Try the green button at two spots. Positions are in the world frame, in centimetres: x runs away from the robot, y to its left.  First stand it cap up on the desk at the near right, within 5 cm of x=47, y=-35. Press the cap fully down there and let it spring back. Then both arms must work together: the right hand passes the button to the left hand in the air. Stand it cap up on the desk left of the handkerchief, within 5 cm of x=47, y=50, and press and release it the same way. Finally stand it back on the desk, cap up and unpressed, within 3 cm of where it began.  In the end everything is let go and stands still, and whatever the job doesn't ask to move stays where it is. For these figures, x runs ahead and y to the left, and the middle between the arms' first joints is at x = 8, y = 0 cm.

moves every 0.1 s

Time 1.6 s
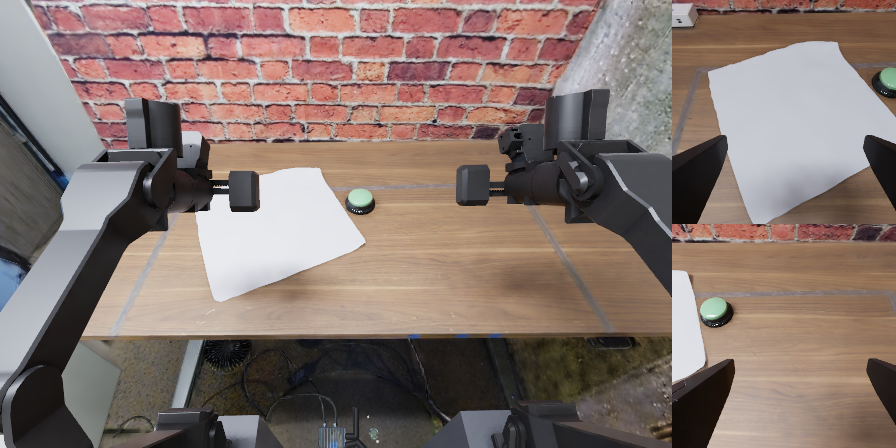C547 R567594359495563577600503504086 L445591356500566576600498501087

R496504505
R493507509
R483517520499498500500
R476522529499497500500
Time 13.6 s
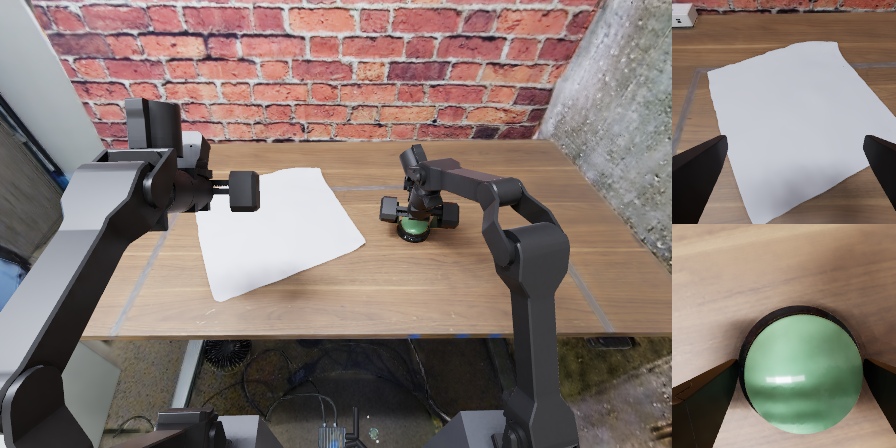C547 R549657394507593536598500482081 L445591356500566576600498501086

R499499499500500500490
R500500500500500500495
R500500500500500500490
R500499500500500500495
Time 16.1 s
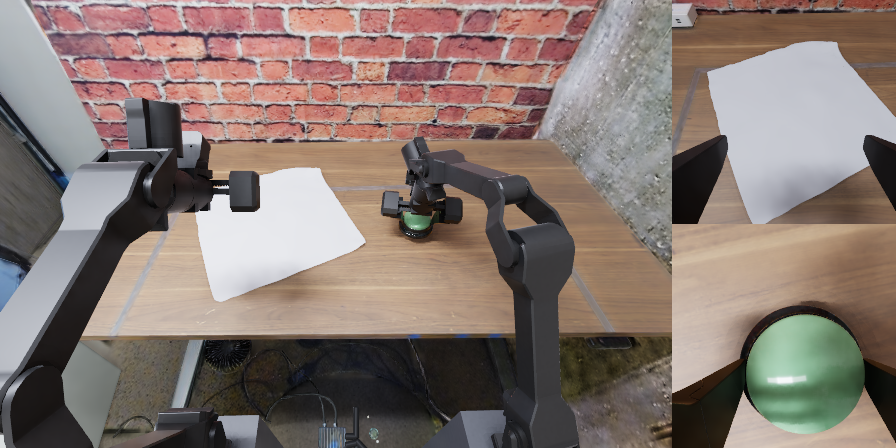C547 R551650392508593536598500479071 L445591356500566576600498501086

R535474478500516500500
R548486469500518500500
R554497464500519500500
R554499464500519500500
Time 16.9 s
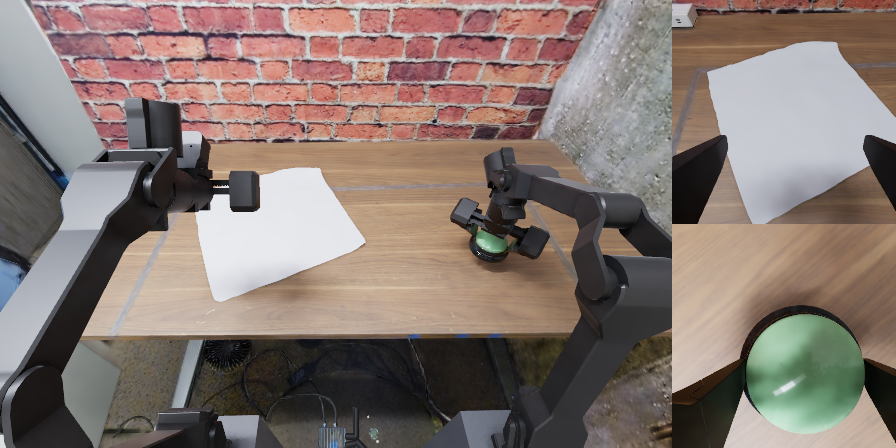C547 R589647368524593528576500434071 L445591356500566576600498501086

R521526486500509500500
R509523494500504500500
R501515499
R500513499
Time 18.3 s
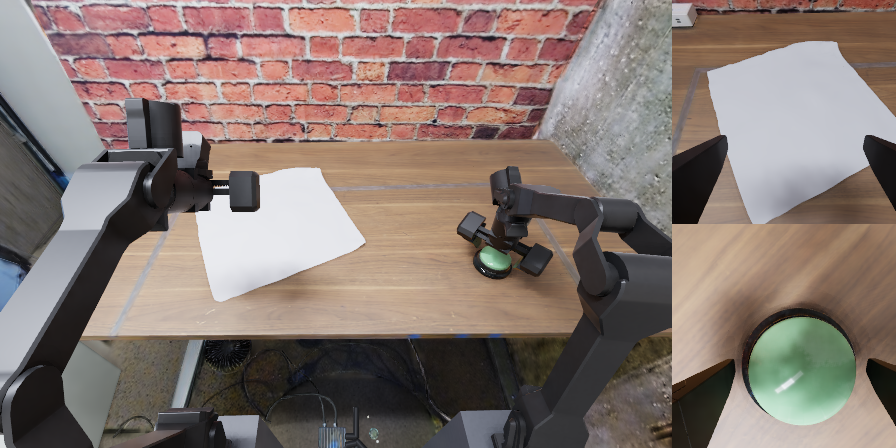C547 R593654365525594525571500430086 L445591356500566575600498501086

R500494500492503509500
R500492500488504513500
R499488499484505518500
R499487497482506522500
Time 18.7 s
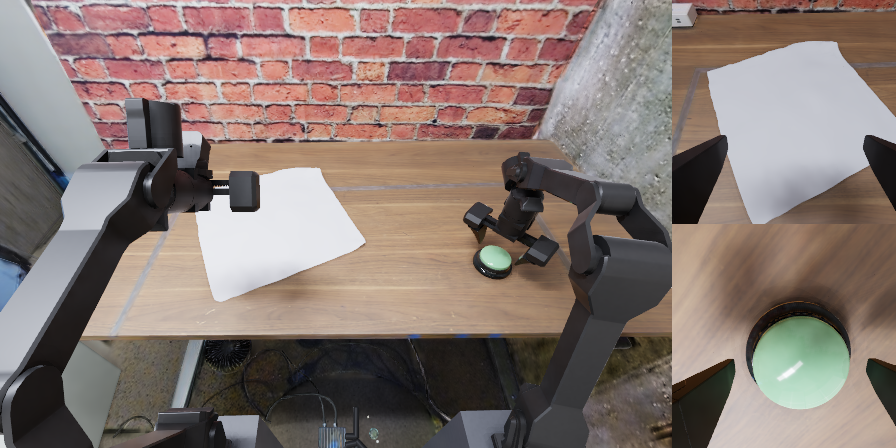C547 R593651365507600507566500425086 L445591356500566575600498501086

R499488498483506520500
R499490499485505517500
R499493499490503511500
R500495498494502507500
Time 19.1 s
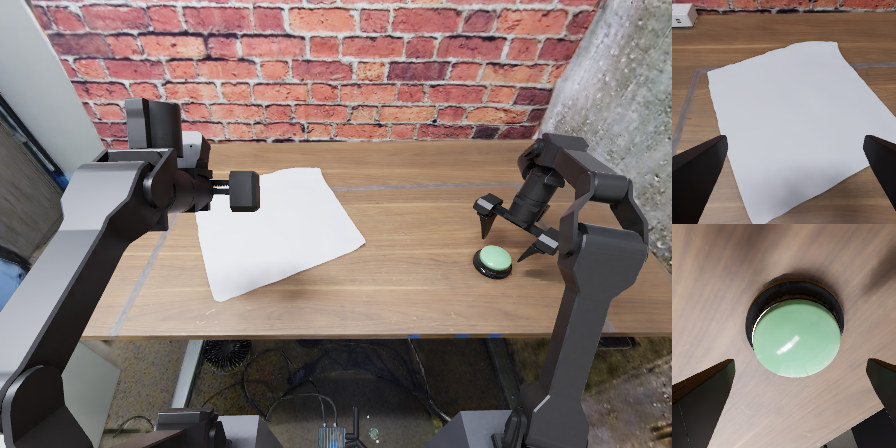C547 R592647365486598489561500421086 L445591356500566576600498501086

R499499500497501504500
hold
hold
hold
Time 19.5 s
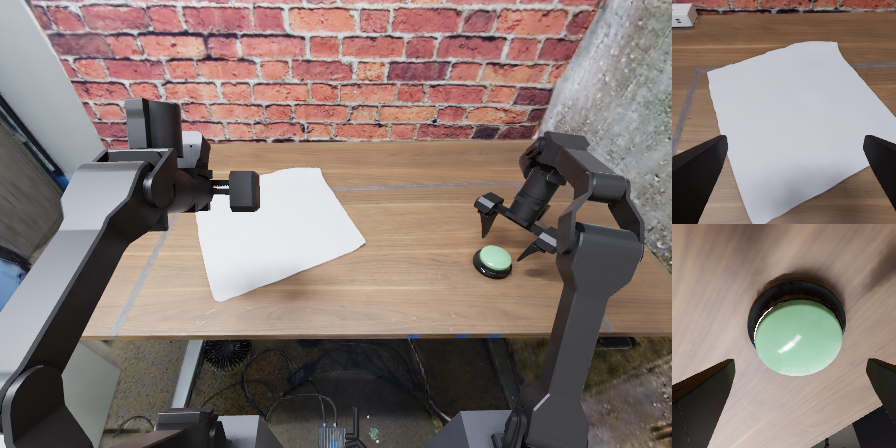C547 R592646365484598487560500420086 L445591356500566576600498501086

hold
R500501500500500500460
R499501499500500500460
R499503499500500500460
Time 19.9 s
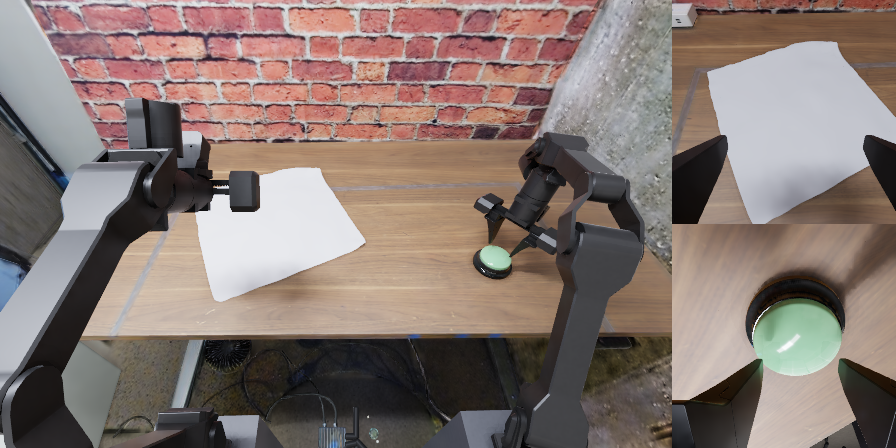C547 R592647365484598487560499420038 L445591356500566576600498501086

R499505498500500500460
R499504499500500500481
R499502500500500500495
R499503500500500500506
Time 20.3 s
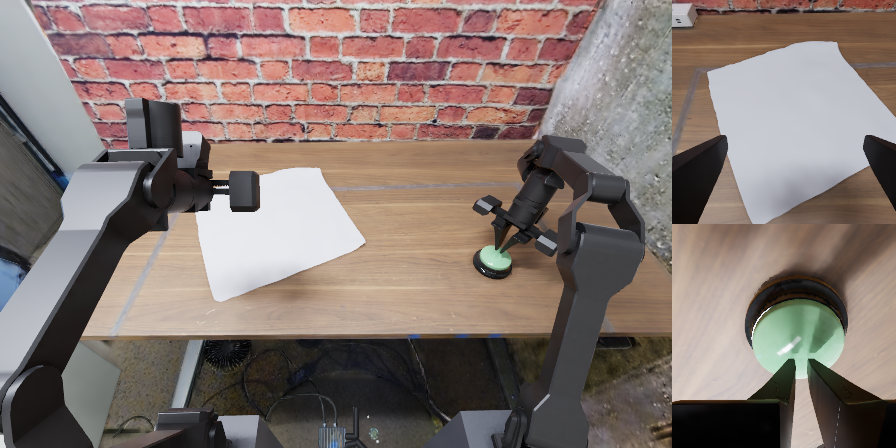C547 R592648364484598487561500420007 L445591356500566576600498501086

R500506500
R501508500
R500507500
R500507500
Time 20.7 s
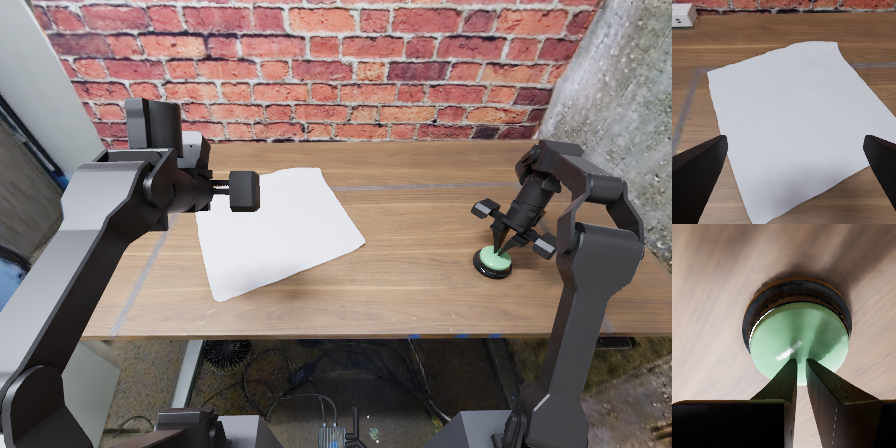C547 R592651364484598487561500420006 L445591356500566576600498501086

R500506500
R500505500
R500505500
R500503499
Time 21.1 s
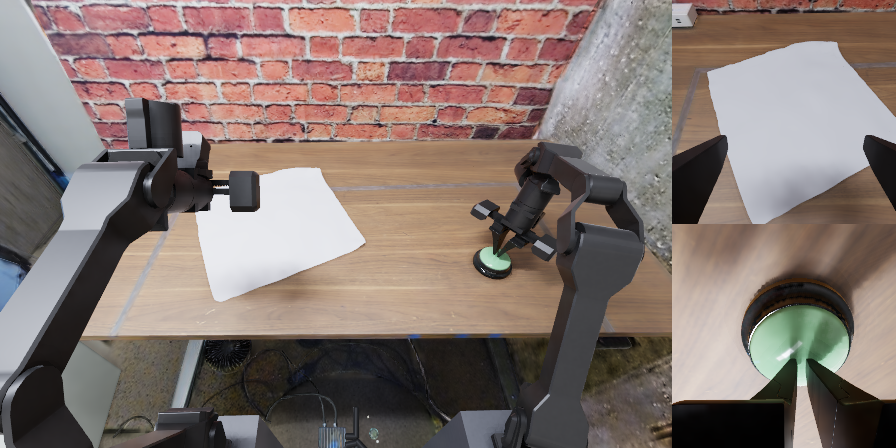C547 R592652364484598487561500420006 L445591356500566576600498501086

R500502499
R500503500
R500503500
R500499500
R500495500
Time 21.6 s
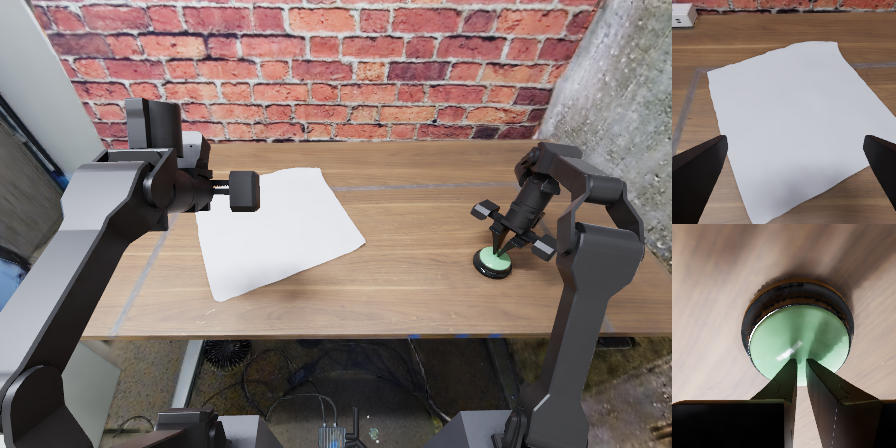C547 R592651364484598487561500420006 L445591356500566576600498501086

R500490499
R501486500
R501491500
R501497500
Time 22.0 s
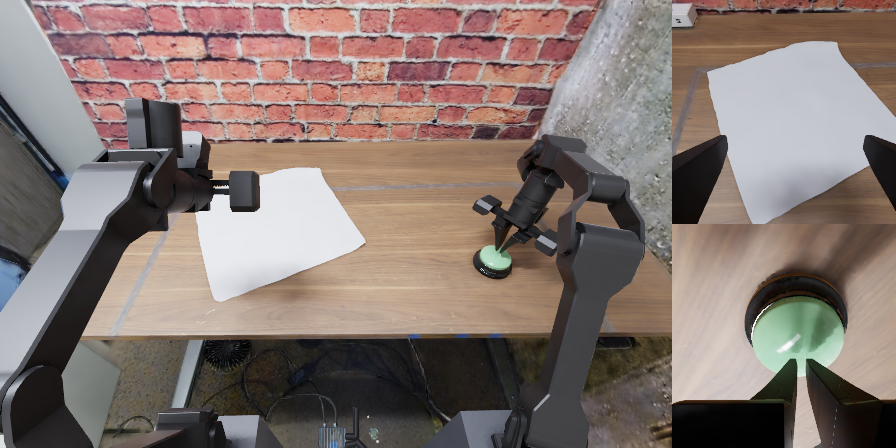C547 R592648364484598487561499420006 L445591356500566576600498501086

hold
hold
hold
R501500502500500500540
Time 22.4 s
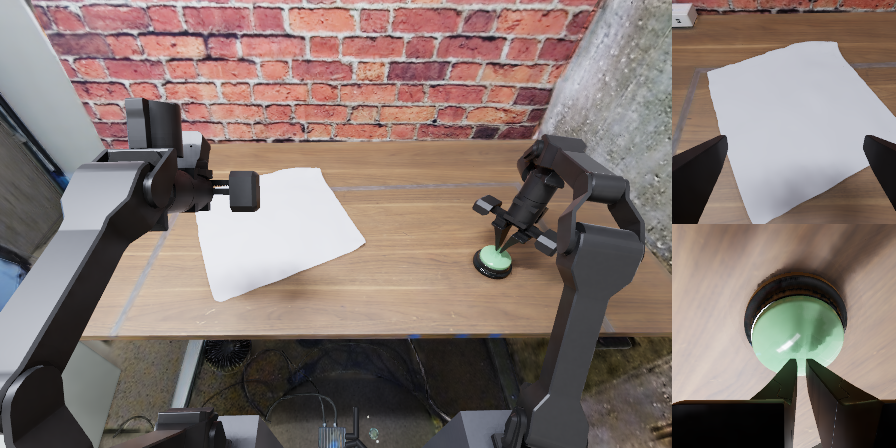C547 R592648364484598487561500420013 L445591356500566576600498501086

R502500503500500500540
R506500504500500500540
R508500506500500500540
R507500505500500500530
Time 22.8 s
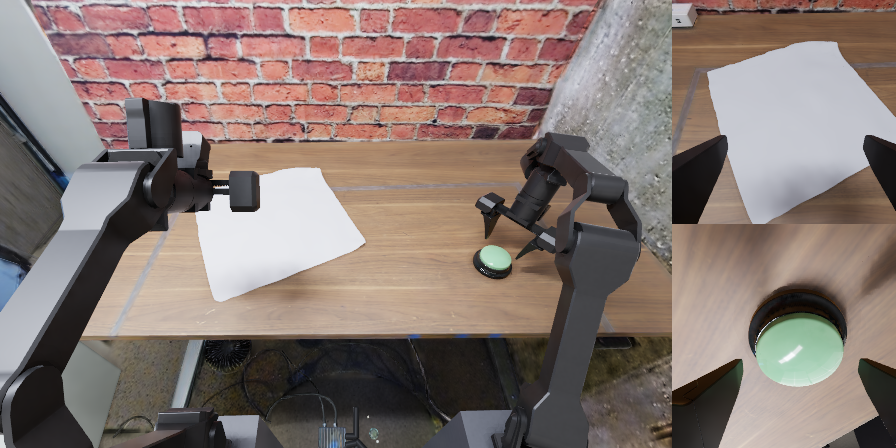C547 R594648367484598488560500420081 L445591356500566576600498501086

R505501504500500500510
R503505502
R501509501
R501517500
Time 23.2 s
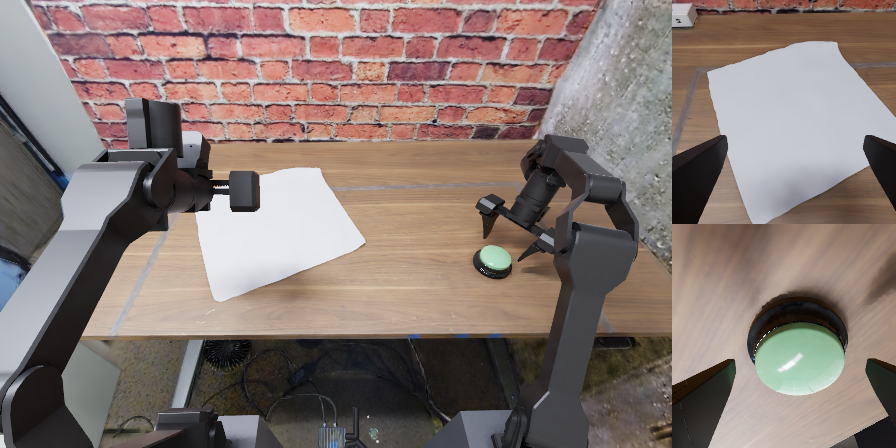C547 R595650367483598487560500420085 L445591356500566576600498501086

R500522499
R500517500
R499511500
R500505500
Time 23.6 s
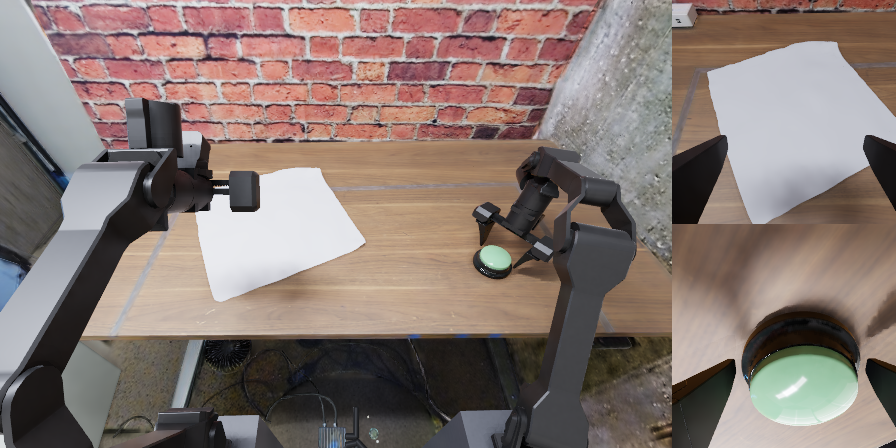C547 R595656367483598487560500420085 L445591356500566576600498501086

R500502500
hold
hold
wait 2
R500500500500500499495
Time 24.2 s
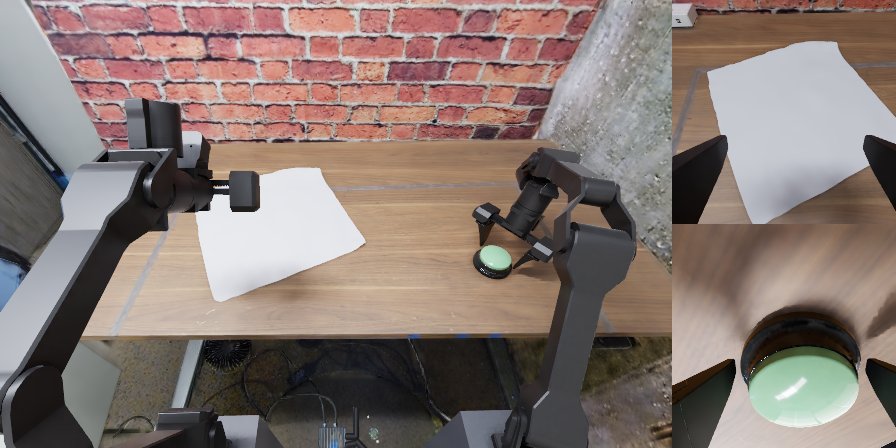C547 R595656367483598487560500420083 L445591356500566576600498501086

R500500499500500500495
R500500499500500500490
R500500500500500500490
R500500499500500500490
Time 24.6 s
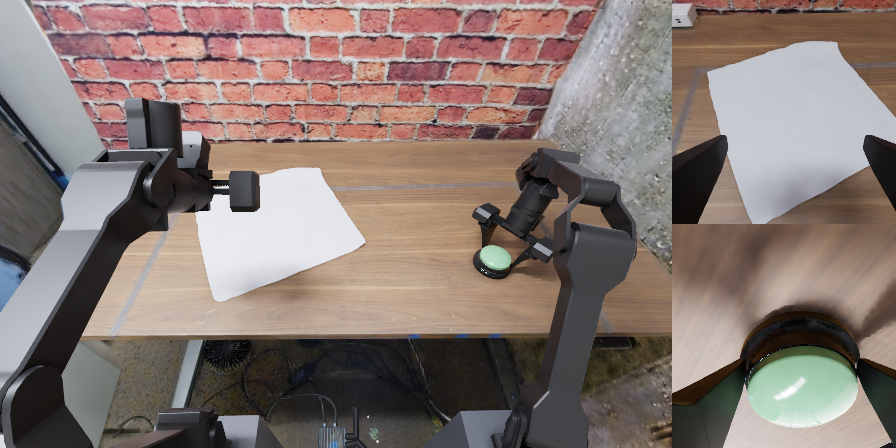C547 R595657367484598487561500420071 L445591356500566576600498501086

R499500500500500500490
R501500501500500500490
R500500500500500500490
R500500500500500500495
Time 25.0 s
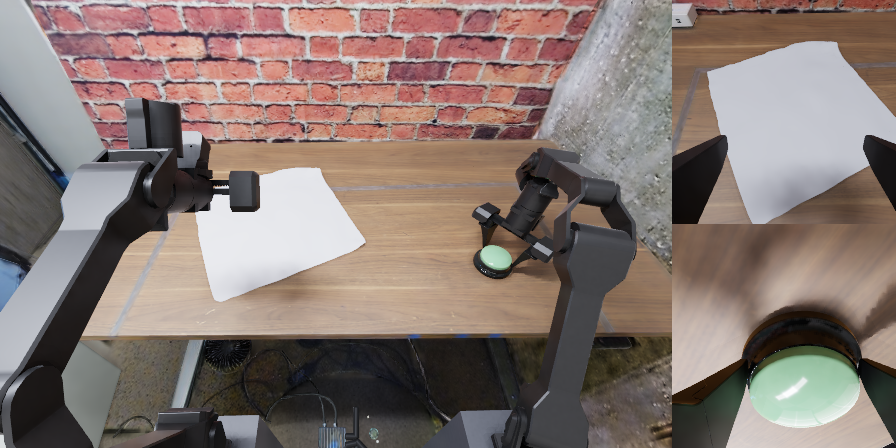C547 R595657367484598487561500420068 L445591356500566576600498501086

R500501500500500500495
R500500500500500500495
R500500500500500500505
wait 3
R500492500 L505503499500502500500
R500486500 L510506499501504500500
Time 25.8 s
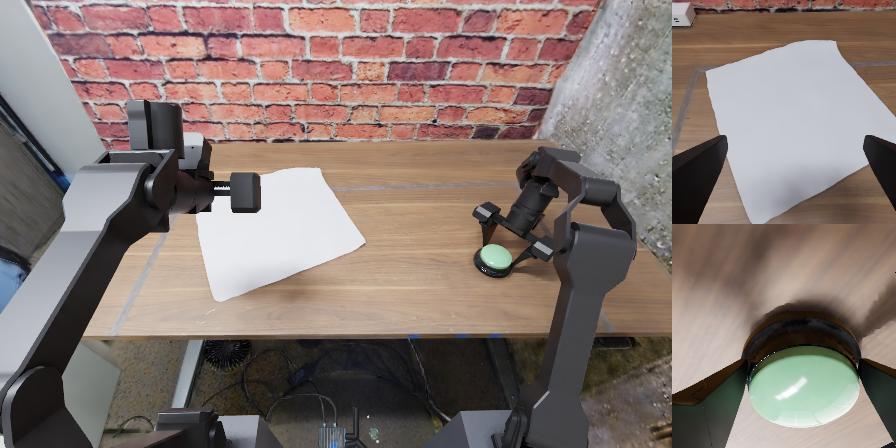C547 R595655367484598488561500420069 L446592356502566575600498500086

R493469499 L524514497502510499500
R485457498 L534521496503514498500
R462462496 L545528494503518498500
R444474494 L550531493504520498500
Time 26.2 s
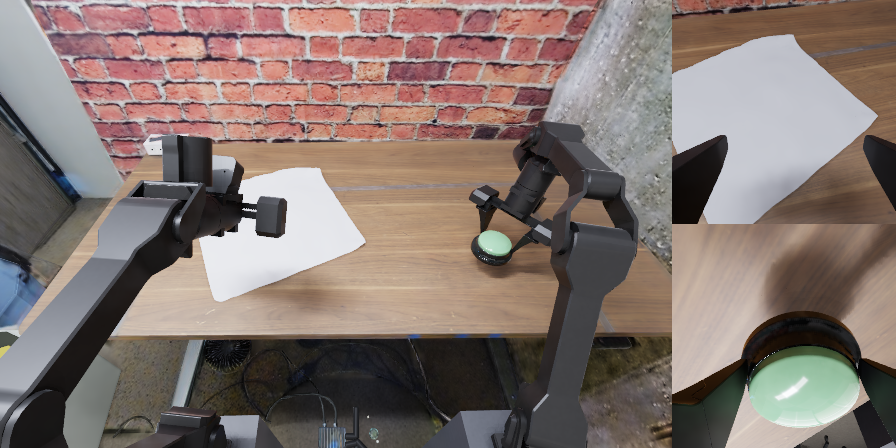C547 R585641366484598487561499421069 L461601354519563576598496479086

R433487493 L553532492504522498500
R433493493 L552532492505522498500
R433496493 L553533492505522498500
R433496493 L553534492504522498500
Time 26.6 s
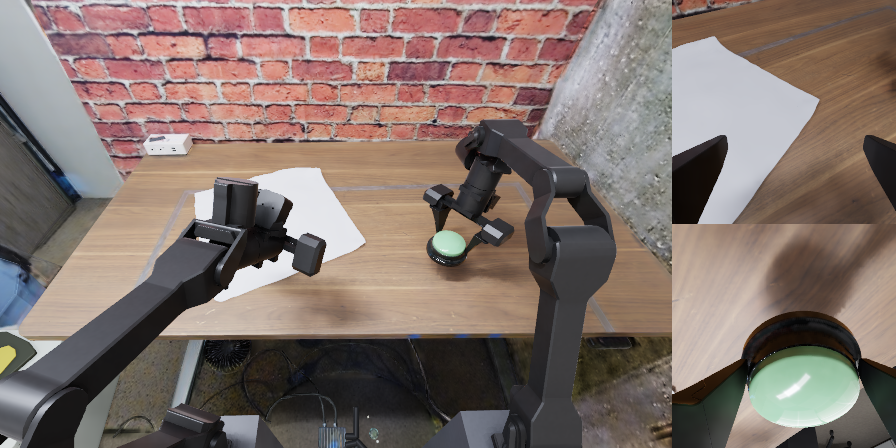C547 R558638363485598487561499421069 L482615350544557570586495450086

R433496493 L553533492504522498500
R433496492 L553532492504522498500
R438496493 L547529493504519498500
R444496494 L541526493503517498500
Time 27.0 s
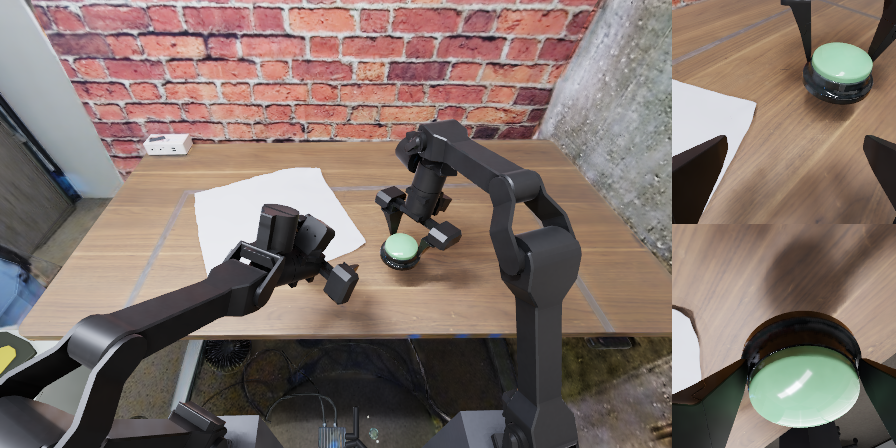C547 R532637360485598488561499421069 L501627347564552557569496427086

R462496497 L528517496502511499500
R476498497 L518510498501507499500
R490499499 L508504499501503499500
R497500500 L502501500
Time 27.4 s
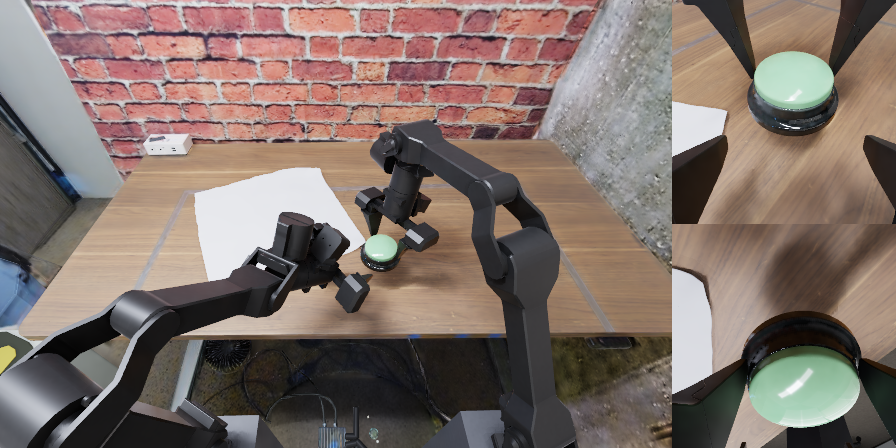C547 R523636359485598488561499421069 L507631346569550552562496421086

hold
hold
hold
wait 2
L504499503
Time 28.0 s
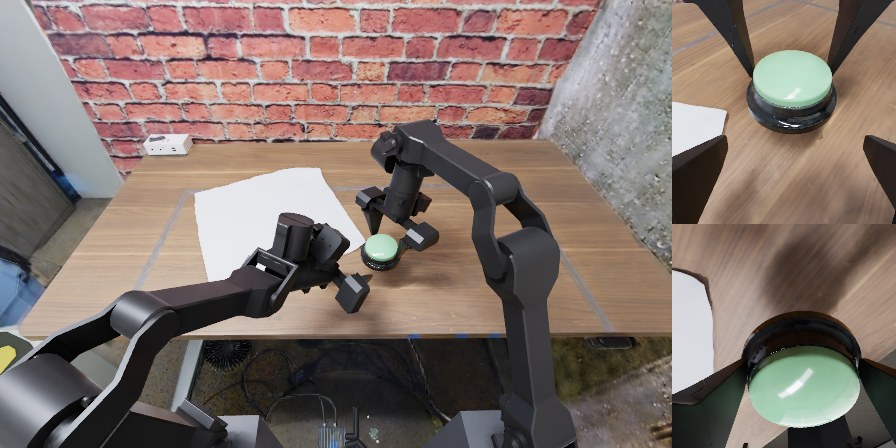C547 R523636359485598488560499420069 L507631346569550552562496421086

L508500506
L518500513
L525502518
L525503519
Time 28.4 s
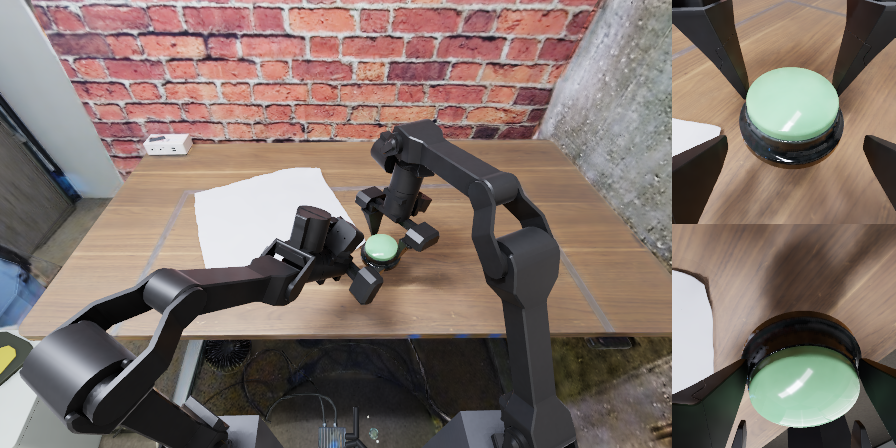C547 R523636359485598488560499420069 L515632352569550552561496421086

L522504517
L515504512
L510502507
L504501503
